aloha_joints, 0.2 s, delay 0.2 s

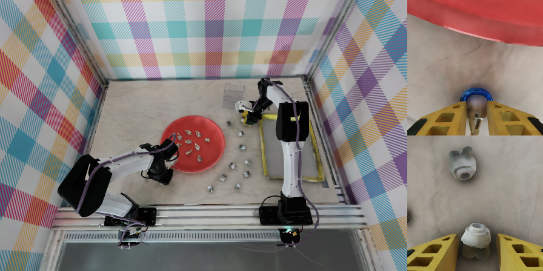R joints 4 141 115 -63 -30 -90, 466 -193 16, -4 50 -86, 100 6 -1, 32. L joints -37 81 36 -45 1 -12, 154 188 20, -2 0 -100, -42 -91 1, 17. Camera -168 -3 946, 50 2 -86, -1 -100 -2
[-0.643, 1.410, 0.631, -0.793, 0.012, -0.209, 0.18, 0.062, 2.469, 1.999, -1.107, -0.529, -1.570, 0.35]

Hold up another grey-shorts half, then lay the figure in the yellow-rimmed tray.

[-0.648, 1.364, 0.636, -0.802, 0.007, -0.213, 0.00, 0.062, 2.469, 2.010, -1.110, -0.529, -1.570, 0.00]
